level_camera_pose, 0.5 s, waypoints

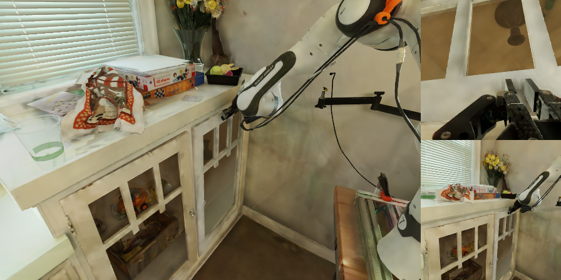R 72 463 998, -46 75 48, -73 0 -69, 20. Camera 720, 0 51 86, 100 0 0
R518616499454575548427500431020

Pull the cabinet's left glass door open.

R511613469473591530426500433056
